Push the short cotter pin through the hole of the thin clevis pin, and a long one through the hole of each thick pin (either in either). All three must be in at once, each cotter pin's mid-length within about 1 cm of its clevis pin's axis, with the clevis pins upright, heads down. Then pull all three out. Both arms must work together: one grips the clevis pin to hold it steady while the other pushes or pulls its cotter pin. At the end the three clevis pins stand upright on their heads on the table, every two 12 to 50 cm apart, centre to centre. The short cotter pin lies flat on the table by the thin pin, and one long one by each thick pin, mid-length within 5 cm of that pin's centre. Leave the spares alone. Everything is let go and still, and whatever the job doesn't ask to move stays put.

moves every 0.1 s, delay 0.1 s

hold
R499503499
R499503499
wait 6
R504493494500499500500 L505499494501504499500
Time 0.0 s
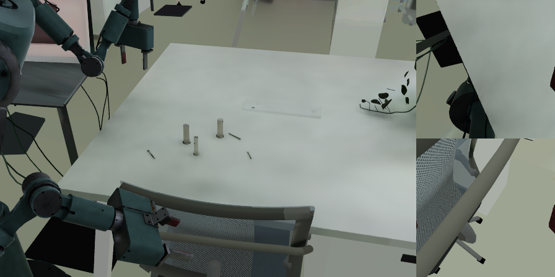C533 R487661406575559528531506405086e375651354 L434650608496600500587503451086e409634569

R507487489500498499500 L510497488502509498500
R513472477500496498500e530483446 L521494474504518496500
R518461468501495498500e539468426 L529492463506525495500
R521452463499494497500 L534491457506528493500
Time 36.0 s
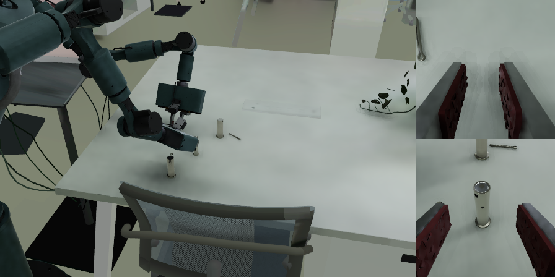C533 R487674519550557565579500439042e436561460 L472684546483587453406500533019e412630571

hold
hold
hold
hold
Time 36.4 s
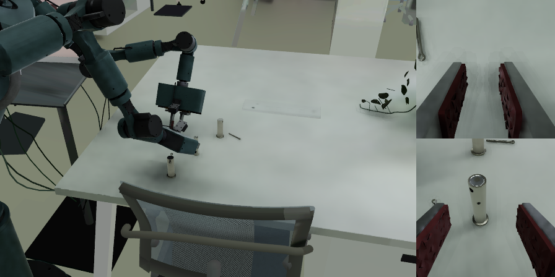C533 R488675518551557564578500438042e436563460 L472684546483587453406500533019e412630571

R498500500499497500500 L506497495501495500500
R496500500499495500500 L511495491501490500500
R498500500500497500500 L521492481500483500500
L529489474500476500500
L520500481500484499500
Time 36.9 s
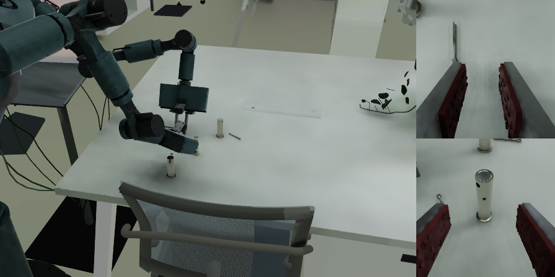C533 R486675518548558566581499442042e437562460 L479681541493587451401499513019e412630567

L507513492500494499500
L501511498
L501503499
hold
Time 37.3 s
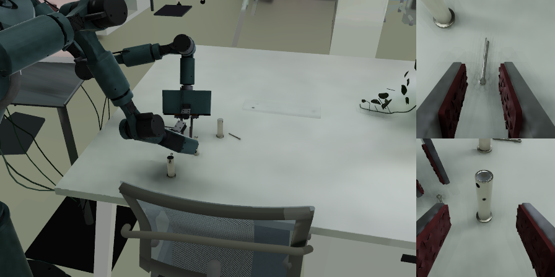C533 R486675519548558566581500442042e438562460 L482684537498587451400500503019e411631564

hold
hold
R505506506500500500481 L500505500500499500495
R509513512500500500481 L500510501499499501495
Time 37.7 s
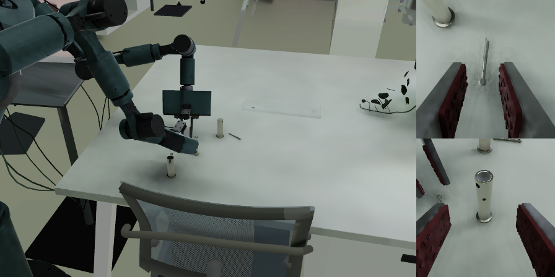C533 R487676519548557566581500442037e438563460 L483684537499587451400500503018e411631564

R510516514500500500491 L500512502499499501494
R511516513 L501512502500498500495
R506509507 L500507501
R501503501 L499503500
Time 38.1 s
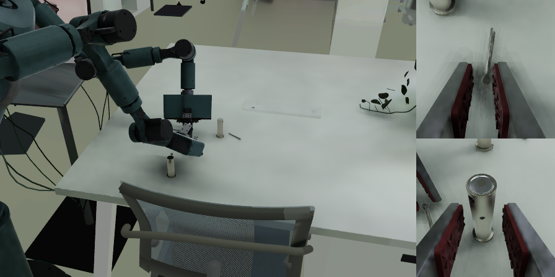C533 R491681524548557566581500442024e441569459 L483688537499587450400500501011e411631564

Re505500498
Re505500498
hold
hold
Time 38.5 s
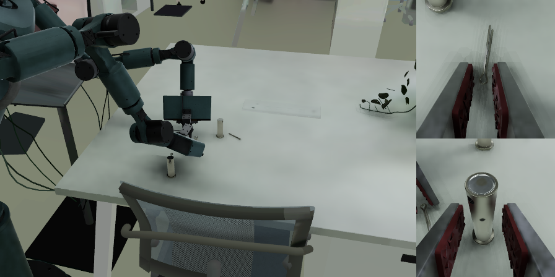C533 R491682524548557566581500442024e443570459 L483688537499587450400500501011e411632564

hold
hold
L500497499
L500494497
L500499498
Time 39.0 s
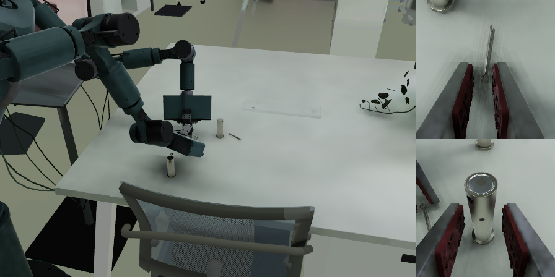C533 R491682525548557566581500442024e443570459 L483688537500587450400500500011e411632564

L500505499
L500503500
hold
hold
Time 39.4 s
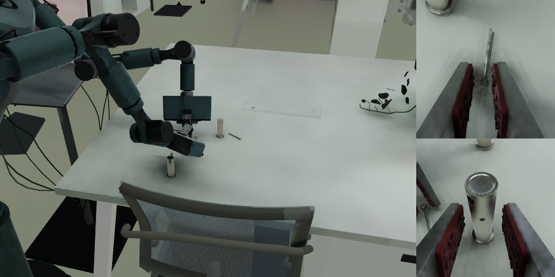C533 R491682525548557566581500442024e443570459 L483688537499587450400499500011e411632564

hold
R500500500500500500477 L500500500500500500495
R500500500500500500477 L500500500500500500495
R500500500500500500488 L500500500500500500495
R500500500500500500488 L500500500500500500495
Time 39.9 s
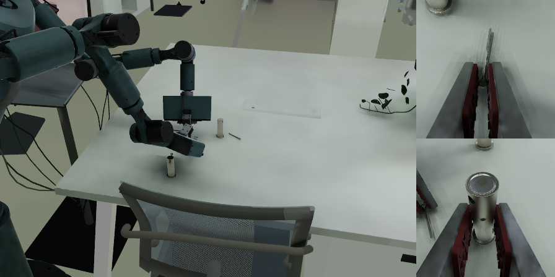C533 R491682525548557566581500442013e443570459 L483688537499587450400499500005e411632564

R500500500500500500488
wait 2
R500494500 L500495500500500500506
R500488500 L500490500
R501491501 L500488500
R501497501 L500488499
